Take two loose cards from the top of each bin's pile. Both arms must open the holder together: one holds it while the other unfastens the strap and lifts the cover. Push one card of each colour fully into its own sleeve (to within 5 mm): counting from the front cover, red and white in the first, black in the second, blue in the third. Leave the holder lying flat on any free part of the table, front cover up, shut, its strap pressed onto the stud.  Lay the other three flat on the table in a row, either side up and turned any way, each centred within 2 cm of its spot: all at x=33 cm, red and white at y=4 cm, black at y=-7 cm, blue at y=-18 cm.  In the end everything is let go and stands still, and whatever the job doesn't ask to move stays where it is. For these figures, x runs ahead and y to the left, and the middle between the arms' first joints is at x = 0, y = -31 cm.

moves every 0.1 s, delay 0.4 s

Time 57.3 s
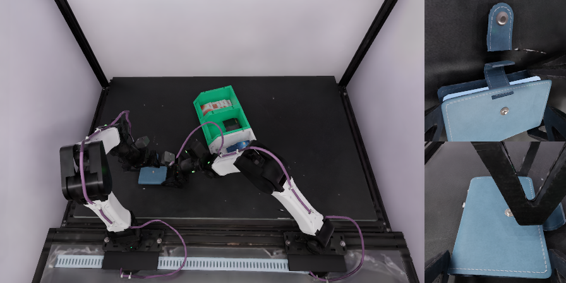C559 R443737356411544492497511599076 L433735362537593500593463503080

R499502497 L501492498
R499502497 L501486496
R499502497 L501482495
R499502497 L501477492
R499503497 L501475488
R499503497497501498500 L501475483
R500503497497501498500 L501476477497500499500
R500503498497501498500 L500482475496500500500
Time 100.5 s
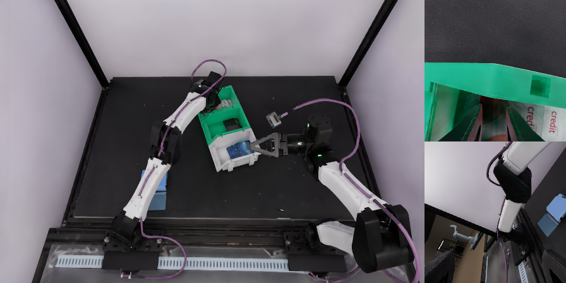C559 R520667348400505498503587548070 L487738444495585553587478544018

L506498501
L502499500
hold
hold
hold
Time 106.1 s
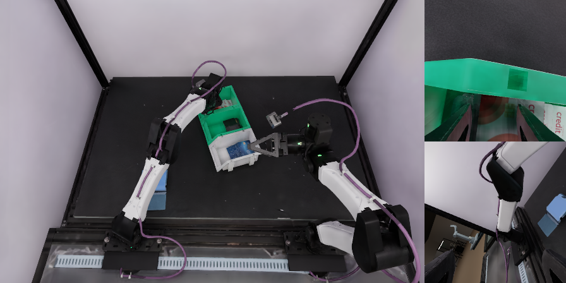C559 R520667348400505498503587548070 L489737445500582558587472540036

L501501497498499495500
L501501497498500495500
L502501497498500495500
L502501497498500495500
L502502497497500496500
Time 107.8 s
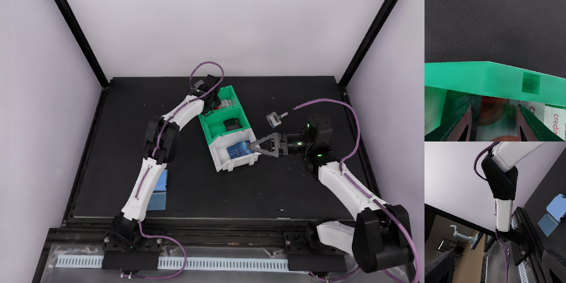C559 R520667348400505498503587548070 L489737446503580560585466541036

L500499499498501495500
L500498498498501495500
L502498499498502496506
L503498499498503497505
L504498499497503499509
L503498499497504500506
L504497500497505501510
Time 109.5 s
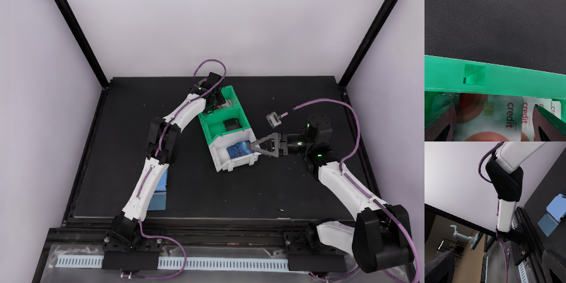C559 R520667348400505498503587548070 L493736446507581558588468534062

L499498501
hold
L499498501
hold
L499498501
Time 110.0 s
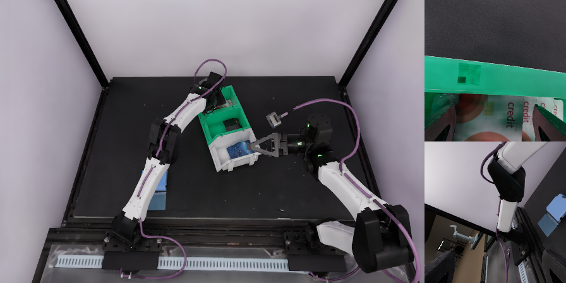C559 R520667348400505498503587548070 L493736446507582557589469533062

hold
L499498501
L499498501
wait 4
L500499500500501502500
L500500500500503504500
L500500500500504505500
L500500500500505506500
L500500501500504504500
L500499501501502503500
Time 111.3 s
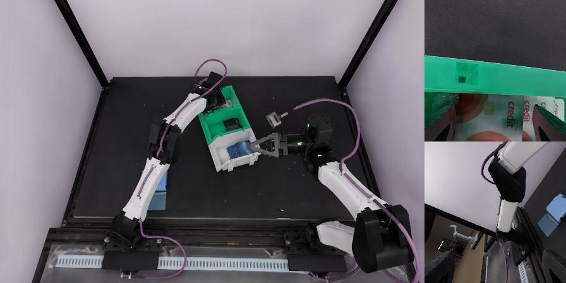C559 R520667348400505498503587548070 L493736445506582556590471533062

L500499502
L499499502
L499499502
L499499502
L499499502
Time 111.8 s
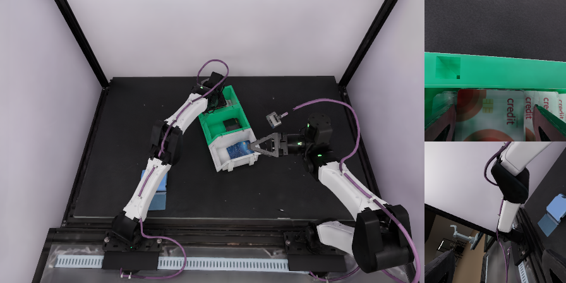C559 R520667348400505498503587548070 L493737445505583556593476529062

L499499502
L500499502
L500499502
L500499502
L500499502
L500499502
hold
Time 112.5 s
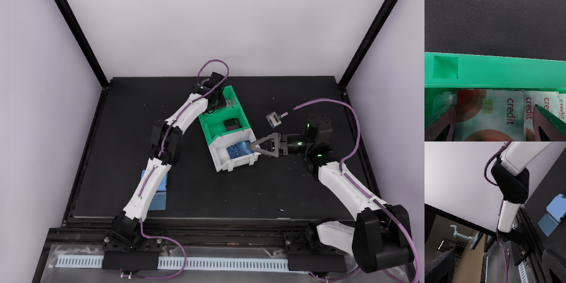C559 R520667348400505498503587548070 L493737445504583556593477528062

hold
L501499501500500499495
L500499501500500499495
L501499501500500499495
L501499501500500499495
L501499501500500499495
L501498501500500499495
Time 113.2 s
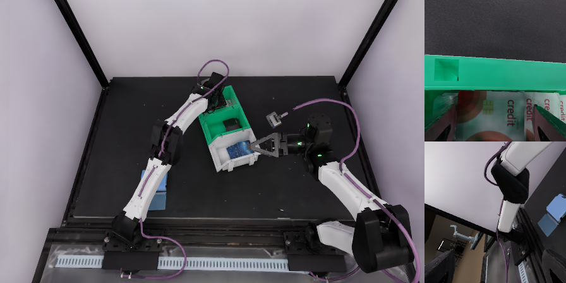C559 R520667348400505498503587548070 L493737445503583556593477528059

L501498500500501499495
L501498500500501499495
L501499500500501499509
hold
L502499500
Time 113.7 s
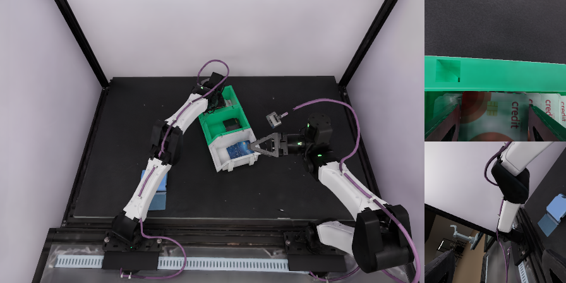C559 R520667348400505498503587548070 L493737445503583556593477529054

L501498500
hold
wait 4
L500496499
L499492498
L498488497
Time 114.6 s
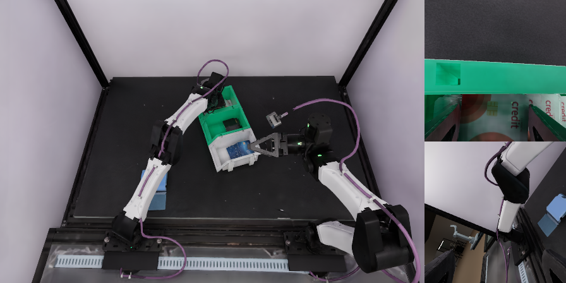C559 R520667348400505498503587548070 L493737446503583556593477528054

L496484497
L494477496500500498500
L492470495
L491463495501499497500
L489457497503499497500
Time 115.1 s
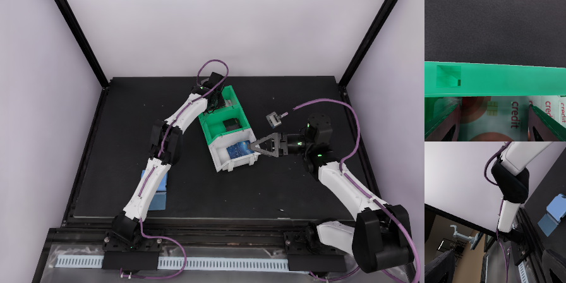C559 R520667348400505498503587548070 L493737446504582557593477528054

L491461499503499497500
L495467500503499498500
L500472502504500498500
L502478501503500499500
L502479501503500499500
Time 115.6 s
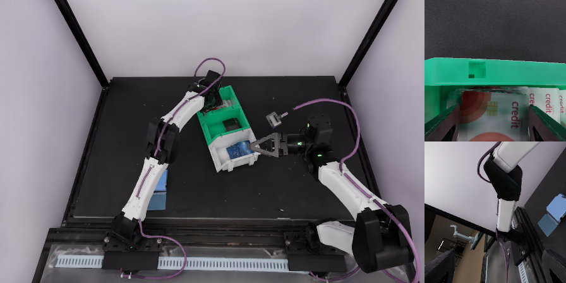C559 R520667348400505498503587548070 L490734443505584554593476528054

L501479501503500499500
L501479501503500499500
L502480501503500499500
L501484501
L501492501
hold
L501502501
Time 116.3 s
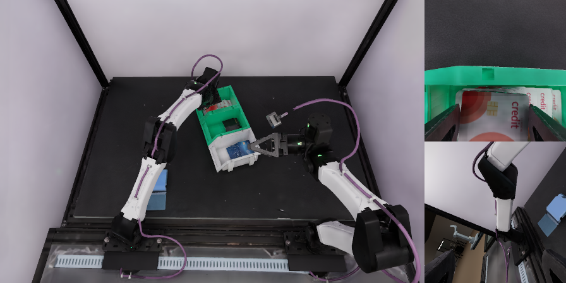C559 R520667348400505498503587548070 L489729444506583555592474528054

L501502501
L501502501
L501505500
L501506500
L500506500
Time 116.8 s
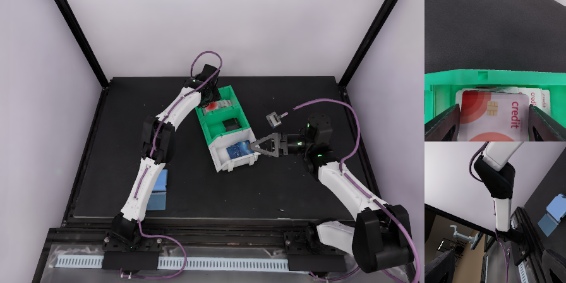C559 R520667348400505498503587548070 L489725444507582557592473528054

L500505500
L500505500
L500505500
L500505500
L499505500
L499505500
L499505501
L500505500
L494493498
L487482496
L480475492
L473468488
L463469480500501501500
L459469477502502501500
L461475476503503501500
L466482476503505501500
L470488477504506500500
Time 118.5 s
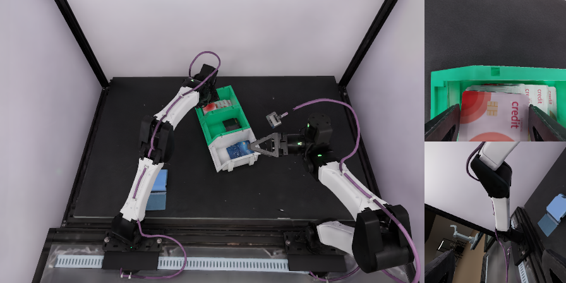C559 R520667348400505498503587548070 L485724441505584555593475528054

L470493477503506500500
L467492477503506500500
L466489479504505500500
L468489479505505499500
L468490477505506500500
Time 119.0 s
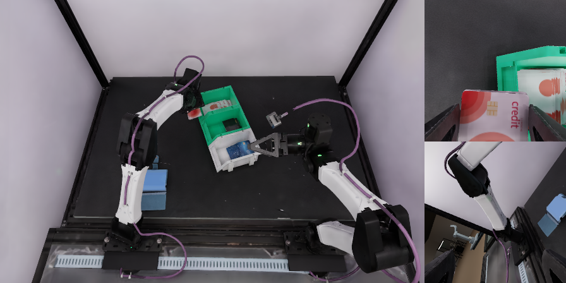C559 R520667348400505498503587548070 L470722430502585553595482527054

L468492476504506500500
L469493476504506500500
L468495475503506500500
L467496474503506500500
L469497474503507500500
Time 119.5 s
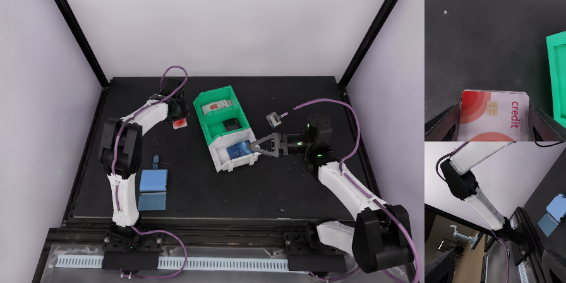C559 R520667348400505498503587548070 L456724420500585552596486524054

L468498474503507501500
L469498474503507501500
L470499474503507501500
L470500473502507501500
L470501472502507501500
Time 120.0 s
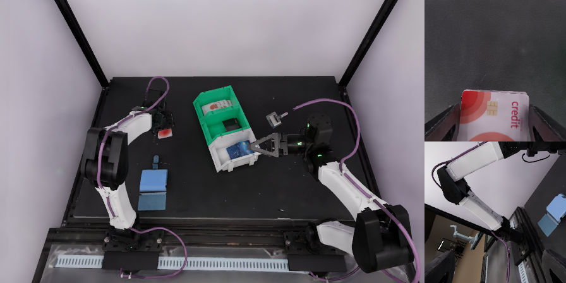C559 R520667348400505498503587548070 L442725410499586552597490520054

L471501472502507501500
L471504471502508501500
L471507471502508501500
L477507476502508501500
L485513481502507500500
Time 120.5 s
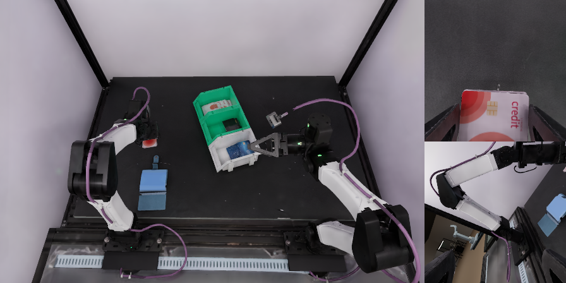C559 R520667348400505498503587548070 L428727399497586551599494516054

L493517488503506499500
L498515492503505497500
L501516495503504497500
L503516499503503497500
L504520498502503497500
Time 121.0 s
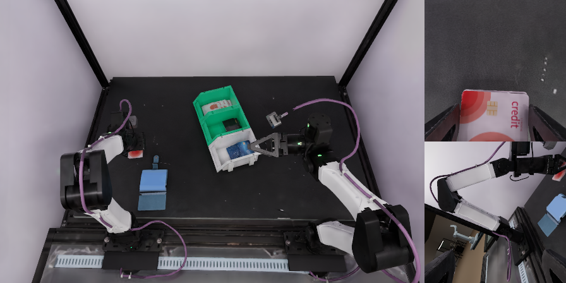C559 R520667348400505498503587548070 L416730390495586551599498512054

L505522496500502496500
L505518496500502496500
L505513496501502496500
L505512496501502496500
L505513494500502496500
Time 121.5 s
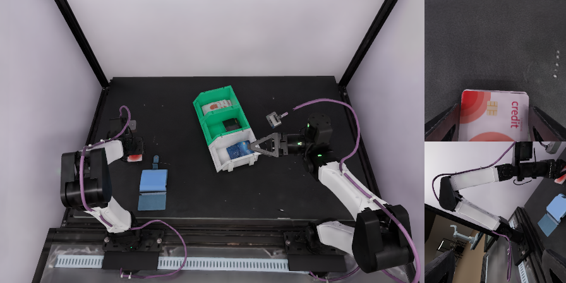C559 R520667348400505498503587548070 L415735389496585553600499510054

L505515494499502496500
L504516493499502496500
L504513493499502496500
L504510493500501496500
L504508493500501496500
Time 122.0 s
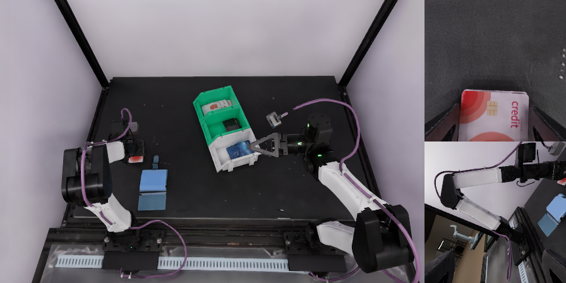C559 R520667348400505498503587548070 L415738390496584554600499509054

L504507493500501496500
L504507493499501496500
L504507493499501496500
L504506493499501496500
L503505495
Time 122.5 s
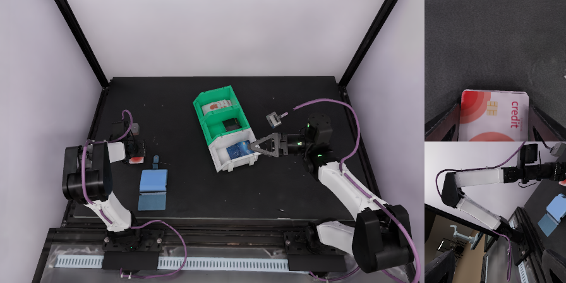C559 R520667348400505498503587548070 L415740390496584554600499509054

L503504496
L503504495
L503504495
L503504495
L502504496497501498514
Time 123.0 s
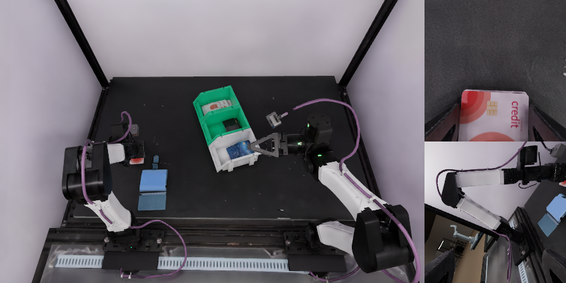C559 R520667348400505498503587548070 L415741390498584555600496508054

L501504497497500497506
L500504496497500497500
L498504496497499499500
L499504496497500499500
L499504496497500500500
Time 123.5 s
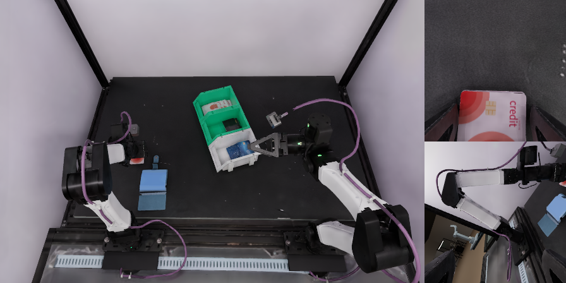C559 R520667348400505498503587548070 L416741390500583555600495508061

L500504496497500500500
L500504496497499500500
L500504496497499500500
L499504496497499500500
L499504497497500500500
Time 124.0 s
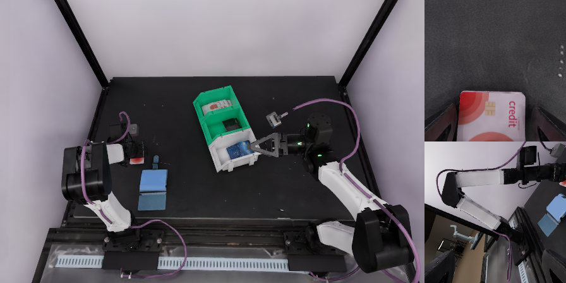C559 R520667348400505498503587548070 L416740390501583556600493507060

L499503498
L499503498
L499503498498499501500
L499503498
L499503498
L499503498
L499503498
L499503498
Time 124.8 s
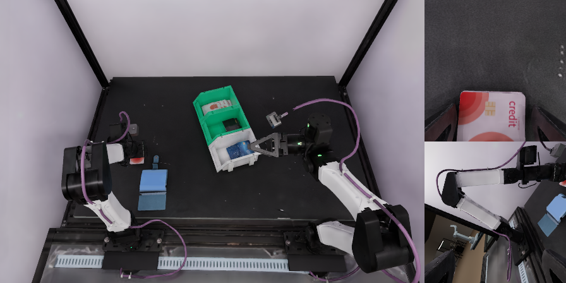C559 R520667348400505498503587548070 L416740390502583555600493507060

L499503498
L499503498
L499503498
L500501499498500503500
L500499499498500505500
L500499499498499505500
L498500499498499504500
L499499499498499503500
L499499500499499503500
L499499500499499503500
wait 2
L499499501
L499499501
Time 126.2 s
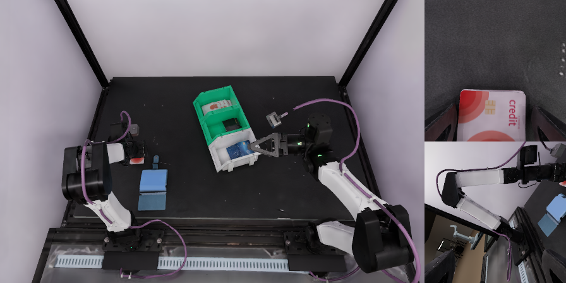C559 R520667348400505498503587548070 L416741390500584554600495507060

L499498501
L499498501
L499498501
L500497501
L500497501
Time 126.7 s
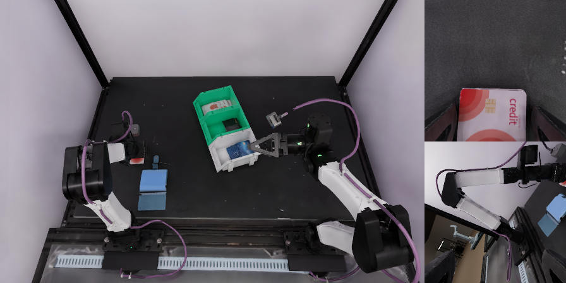C559 R520667348400505498503587548070 L415741389498585553600497508060

L500497501
L500497501
L500497501
L500497501
L500497501
L500497501
L500497502
L500497503
L500498503
L500498502
L500498502
L501498502
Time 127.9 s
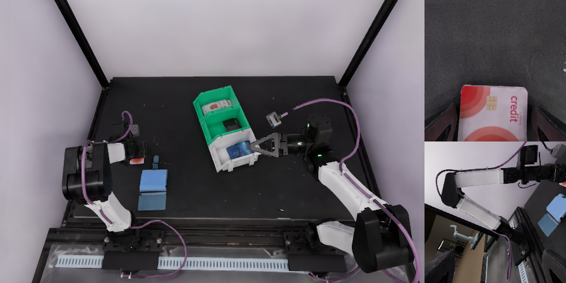C559 R520667348400505498503587548070 L415741389498585552600497509060

L501499502
L500499502
L500499502
L500499502
L500499502
L500499502
L500499502
L500499502
L500499502
L500499502
L500499502
L500499502
L500498501
L500498501
L500498501
L500498502
L500498501
L500498501
L500498501
L500498501
L500498501
L500498501
L500498501
L500498501
L500498501
L500498501
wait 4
L500500501500500500495
L500500501500500500495
L500500500500500500495
L500500501500500500495
L499500501500500500495
L500500501500500500495
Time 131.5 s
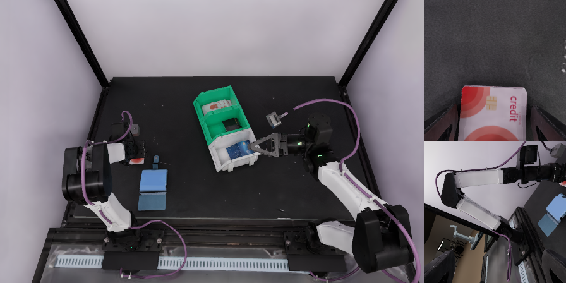C559 R520667348400505498503587548070 L415740389498585553600497509057

hold
hold
L499497500500500500509
L500495500
L501489498
